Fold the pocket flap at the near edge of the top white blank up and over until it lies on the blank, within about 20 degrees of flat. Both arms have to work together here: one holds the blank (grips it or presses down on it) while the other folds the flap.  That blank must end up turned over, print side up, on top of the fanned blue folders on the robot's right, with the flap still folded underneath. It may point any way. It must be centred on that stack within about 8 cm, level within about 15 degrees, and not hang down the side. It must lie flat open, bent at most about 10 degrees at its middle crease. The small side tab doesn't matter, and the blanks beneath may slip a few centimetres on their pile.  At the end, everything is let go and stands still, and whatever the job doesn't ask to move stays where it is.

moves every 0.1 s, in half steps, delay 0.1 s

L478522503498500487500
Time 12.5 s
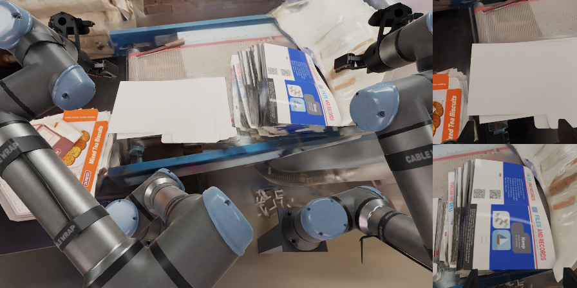C562 R594625378502585553600501495088 L409632380502588547600499497088

L456544503500500472500
L427574507498500454490
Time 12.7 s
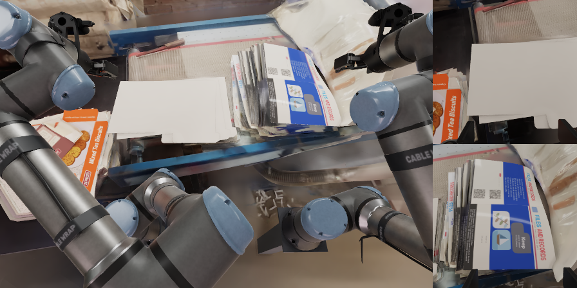C562 R594625378502585553600501495088 L408633380504588547600497497088

L405596508499500440490
L390610511498500431485
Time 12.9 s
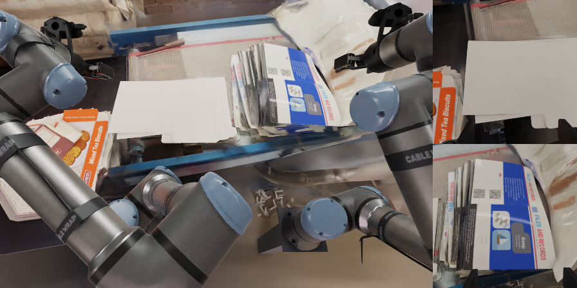C562 R594625378502585553600501495088 L404638380513588546599487497088

L381620510498500425485
L377626510499500421485
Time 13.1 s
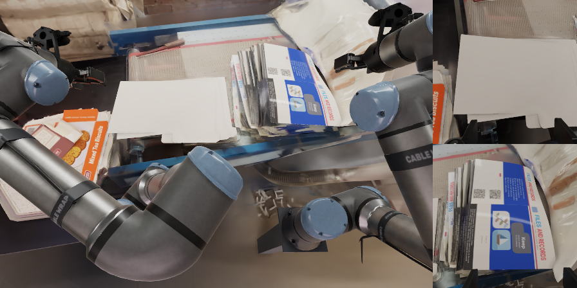C562 R594625378502585553600501495088 L397645381526585546596472497078

L377630510498500418489
L377630510498500418486
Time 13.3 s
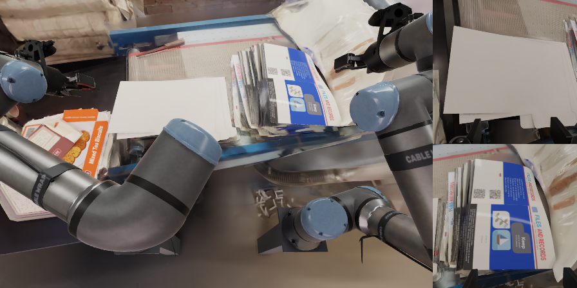C562 R594625378502585553600501495088 L390653382540580545590456497073

L380632509498500418489
L383636510498500418487
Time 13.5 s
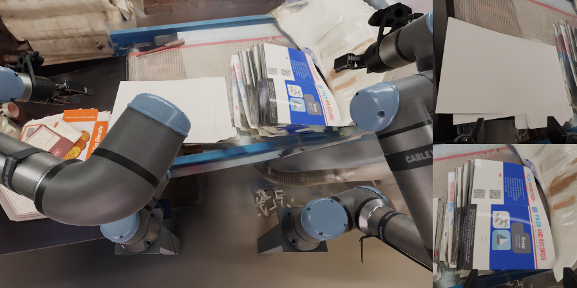C562 R594625378502585553600501495088 L382661382553572544581442498066

L385640511498500418490
L390646511498500418488
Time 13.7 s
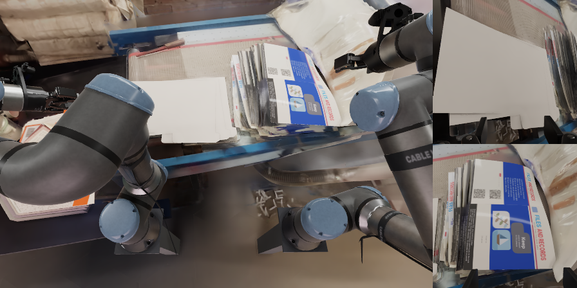C562 R594625378502585553600501495088 L375669383565562544570429498061

L394650510498500418491
L400656510498500418489
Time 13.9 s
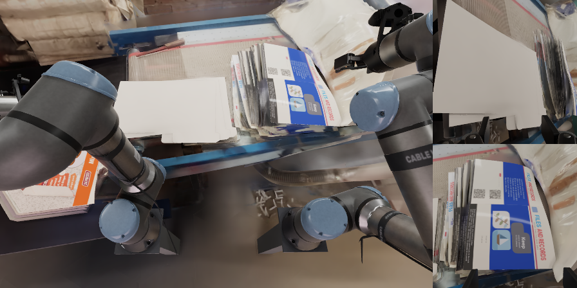C562 R594625378502585553600501495088 L369677384575551543557418498056

L407660511498500418492
L419664511497500420491
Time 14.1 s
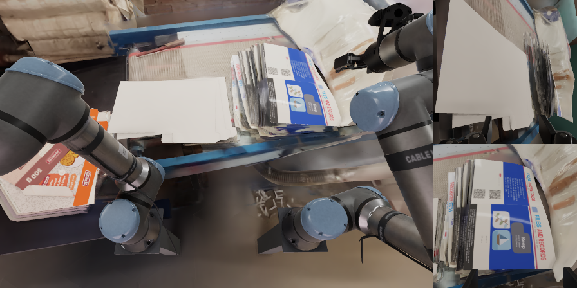C562 R594625378502585553600501495088 L363687384582538543542409499051

L432666511497500422494
L452662510498500431495
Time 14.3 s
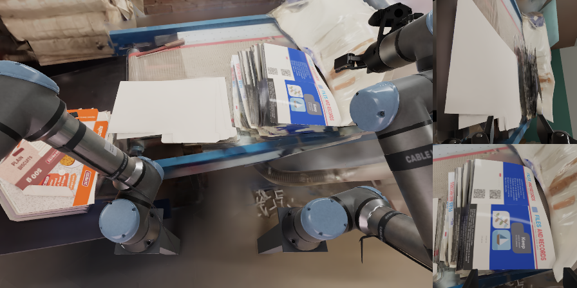C562 R594625378502585553600501495088 L358696385587524543526404499047

L469654510497500439500
L483616506499500457500
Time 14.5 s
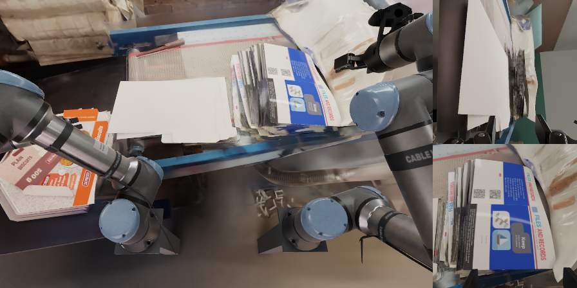C562 R594625378502585553600501495088 L355706386590511542512401500045

L490578503500500472500
L496544501499500485500
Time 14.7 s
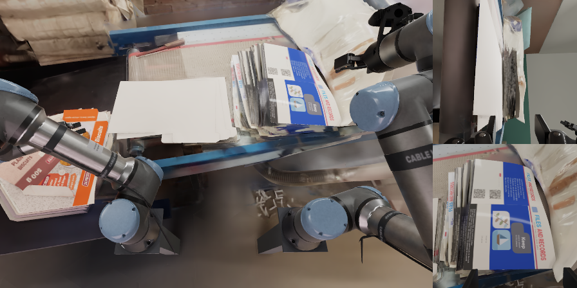C562 R594625378502585553600501495088 L354713386591503542504400500045

L497522501501500492500
L500510500
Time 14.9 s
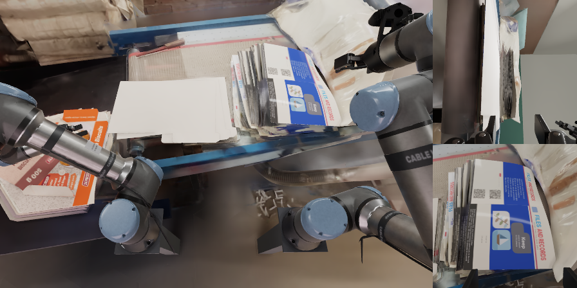C562 R594625378502585553600501495088 L354715386591501542501400500045

L500506500
hold
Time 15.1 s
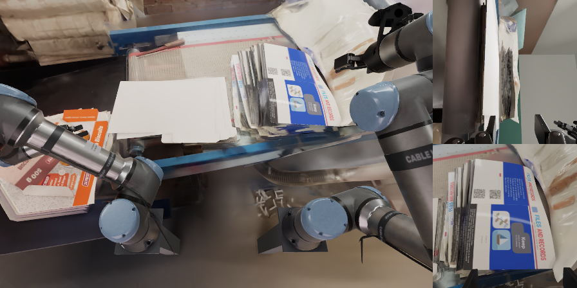C562 R594625378502585553600501495088 L354716386591500542500400500045

hold
hold
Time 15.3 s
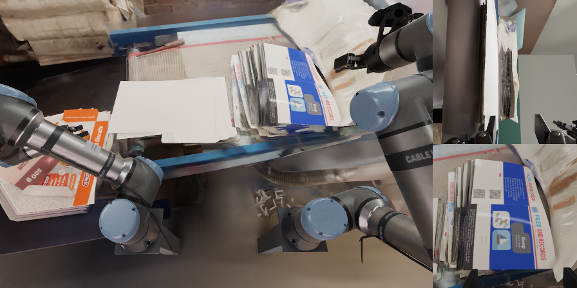C562 R594625378502585553600501495088 L354716386591500542500400500045

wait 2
R475512497505492493500 L514522507
R453526494507484486500 L531546515
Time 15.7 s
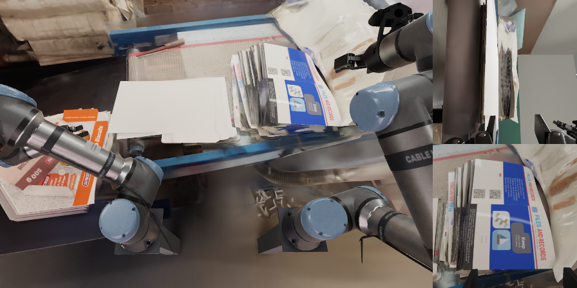C562 R593626378502585553600500495088 L354716386591500542500400500045

R422542491513476477493 L554564526
R400552489517468470493 L574574536
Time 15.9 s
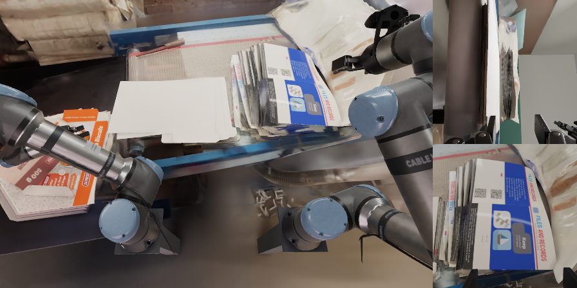C562 R590627377503584554600497499088 L356719387591500542500400500045

R383562487521464465489 L590560544498502499492
R375566486523460461489 L600544547498502499492
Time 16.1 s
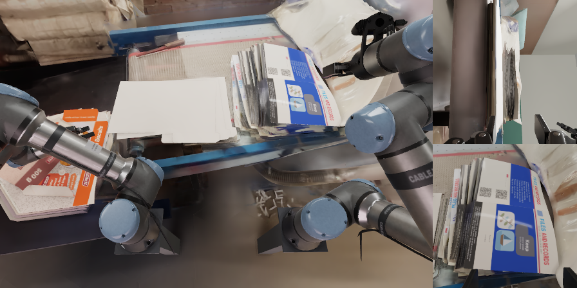C562 R584631377505582557599491506082 L361723390591500542500400500045

R369570486525458460491 L601526545498502499486
R366570489525456460492 L599514545500502500486
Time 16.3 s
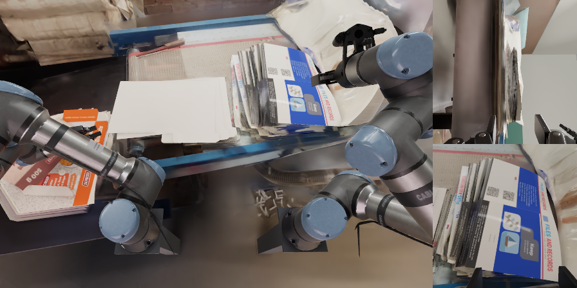C562 R576635376506579561597482513077 L367726392591500542500400500040

R363570490525456460491 L586506538500500500487
R362572492525456460492 L577502535500500500490
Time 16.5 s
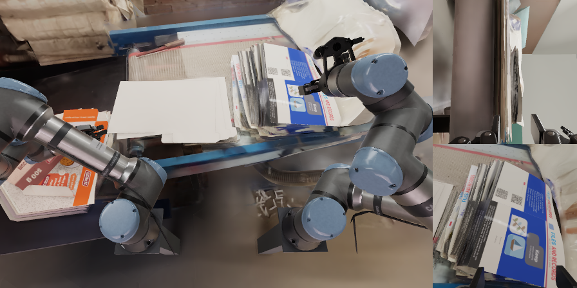C562 R568639375507575566594473521073 L372727395591500542500400500033

R360572491525456460492 L555500524500500500467
R360572493527456461492 L537498516500500500470
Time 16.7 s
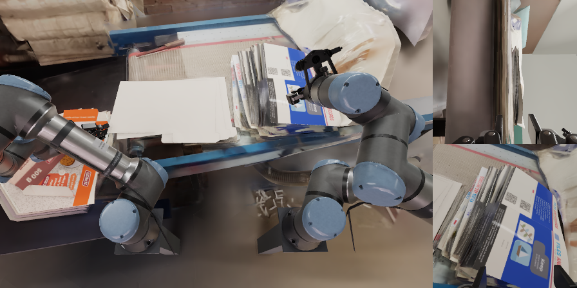C562 R560644375507571570589464527069 L377727397591500542500400500029

R360572493525454460492 L520498509500500500472
R359574495525454460493 L511498504500500500473
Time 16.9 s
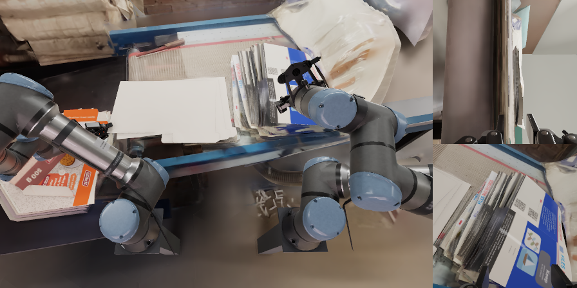C562 R552648374506567574583455533066 L378727398591500542500400500017

R358576497525454460492 L506498502500500500484
R358578499526456458492
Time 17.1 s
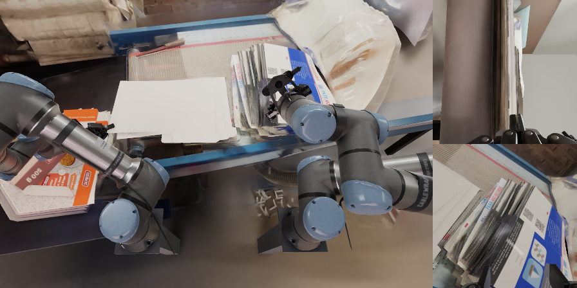C562 R544652374504563578576447538061 L379727398591500542499400500003

R355578500526456458493 L504486501496500501500
R357578501526456458493 L503472503491500501500
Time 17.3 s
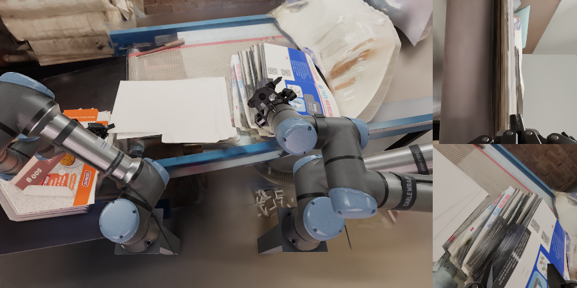C562 R535657374502558581567439542059 L379727398591500542499400500003

R356580505523456460492 L511448506485498501498
R357580507523456460494 L519428511478496501498
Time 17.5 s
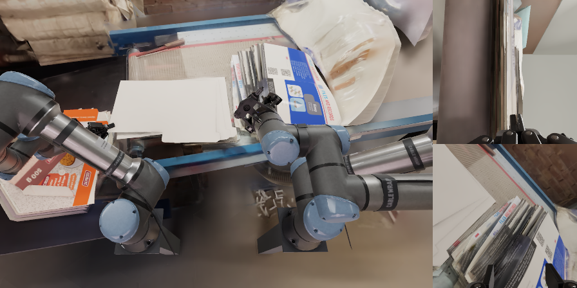C562 R526662374499554584557431544055 L380725398591501542500400502003

R357582512523456460493 L538404518472490500498
R358584516524456458494 L555388524467486498498
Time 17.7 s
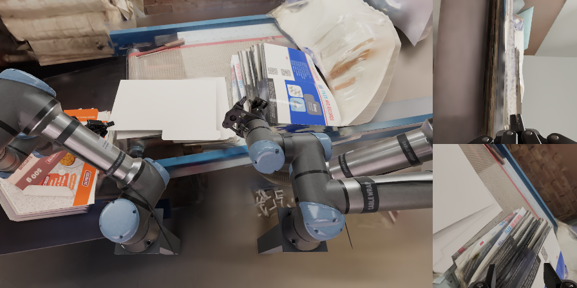C562 R517666375496550587547425546051 L381720399590503543500400507003

R358586520526458458494 L572378531465482498498
R359586525526458458494 L586376534465478498498
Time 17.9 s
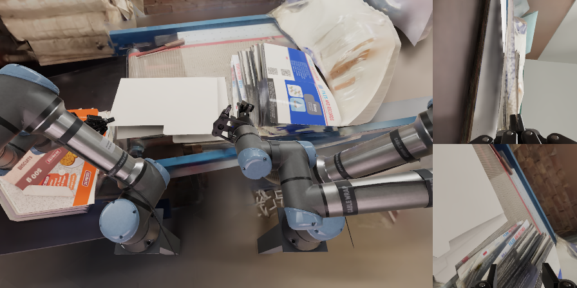C562 R508671376492546588536419546048 L384713401589506545499401514003

R360588532525458460495 L593380536467478497498
R361590536523458460500 L597386538469476497498
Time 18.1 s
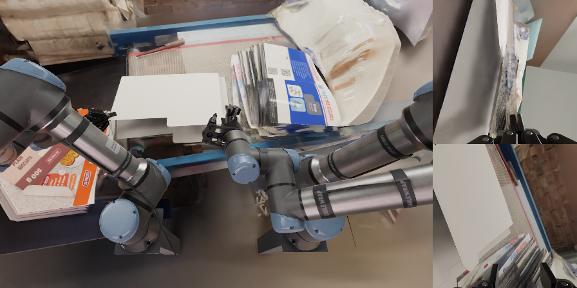C562 R500676377488542590526414544046 L390705403587509549498402521003

R367588543523460461500 L594400534474478497498
R370588548522460463500 L586410532477478498498
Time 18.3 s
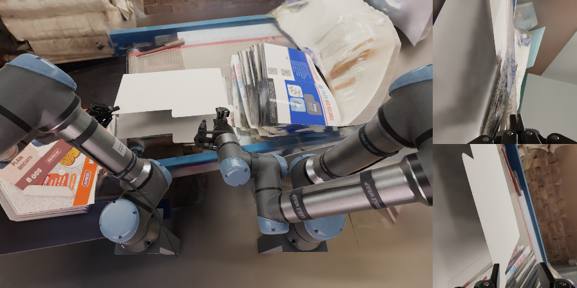C562 R492681379484540590516411542044 L395699405584512552497404527003

R379582551521464465500 L564436523484484498498
R390578551520468469500 L541458515490490498498
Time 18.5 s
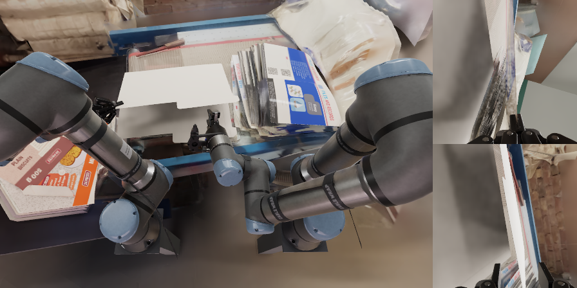C562 R485685382480538590507408540043 L401693407582514555495405531003

R419560541515476478500 L523478508494494498498
R449542528510484484500 L511490504
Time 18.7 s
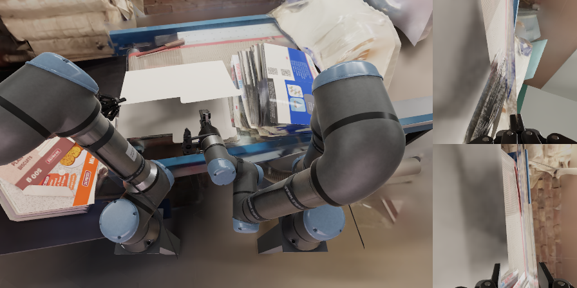C562 R478689385476535590498407536043 L403691408581515557494406533003

R473524516505492491500 L504496501
R488512509503496497500
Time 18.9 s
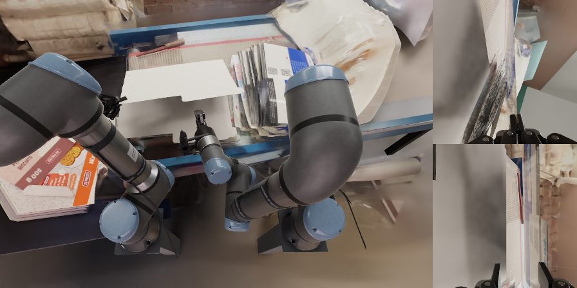C562 R476692386475534590494406534043 L403691408581515557494406533003

R494506504
R497504501
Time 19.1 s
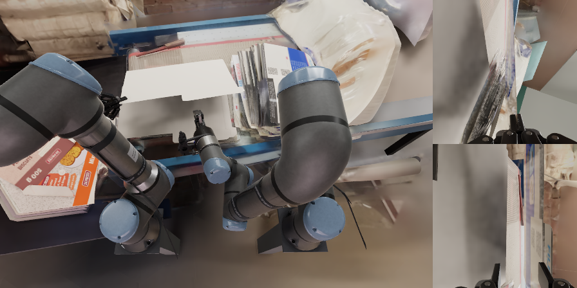C562 R475692387474534590494406534043 L403691408581515557493406534003

hold
hold
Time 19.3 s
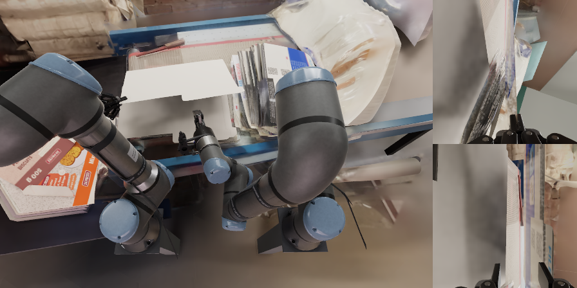C562 R475693387474534591494406533043 L403691408581515557493406534003

hold
hold
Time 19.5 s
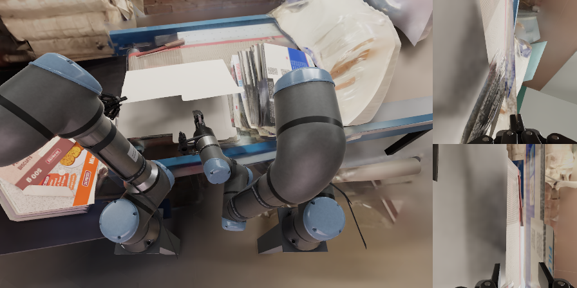C562 R475693387474534591494406533043 L403691408581515557493406534003

hold
hold
hold
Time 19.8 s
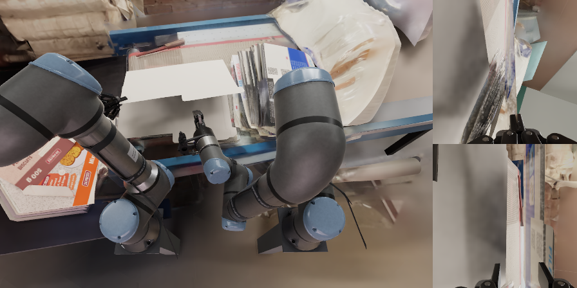C562 R475693387474534591494406533043 L403691408581515557493406534003

hold
hold
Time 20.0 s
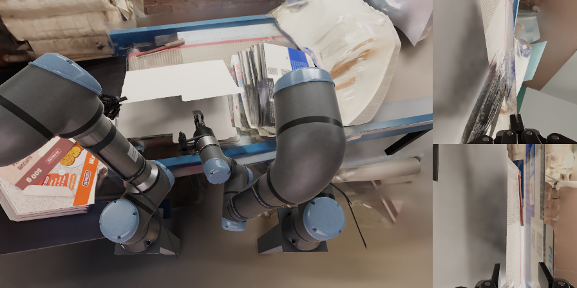C562 R475693387474534590494406533043 L403691408581515557493406534003

hold
hold
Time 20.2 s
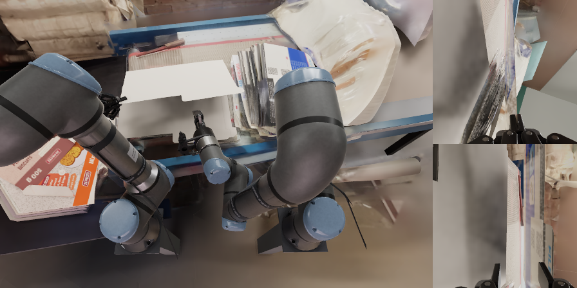C562 R475693387474534591494406533043 L403691408581515557493406534003

hold
R494506521
R489514543
R481518563
R478520577
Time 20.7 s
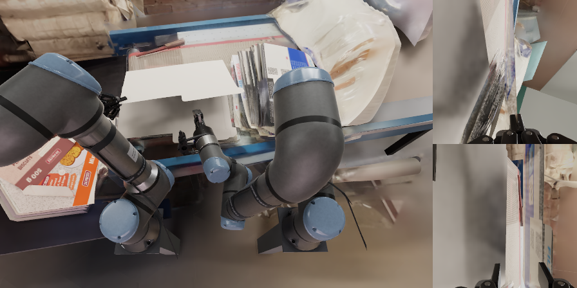C562 R474693389474534591494406533043 L403691408581515557493406534003

R477508585497500501500
R477496587
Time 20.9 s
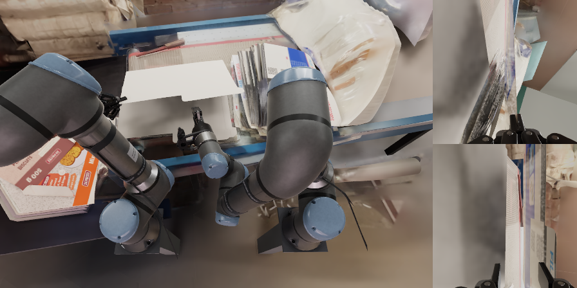C562 R473694394474534590494406533043 L403691408581515557493406534003

R480476584
R482460579
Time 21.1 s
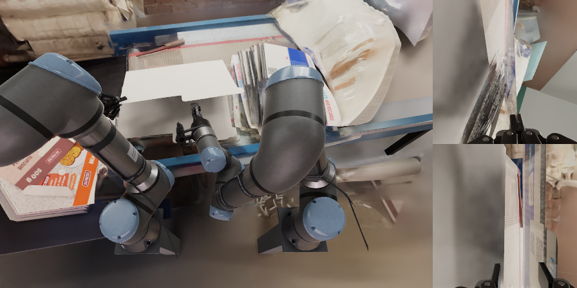C562 R471694399474534590494406534043 L403691408581515557493406534003

R482462579500500500495
R479466582500500500495
